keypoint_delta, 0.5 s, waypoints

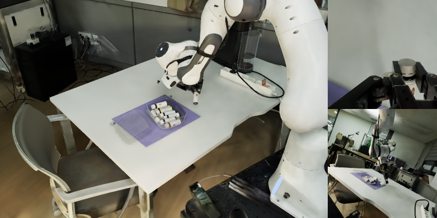R 157 749 1211, 48 79 38, 86 -32 -40, 23. Camera 836, 0 58 82, 100 0 0

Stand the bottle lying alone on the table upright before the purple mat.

R535531341574383556529405562
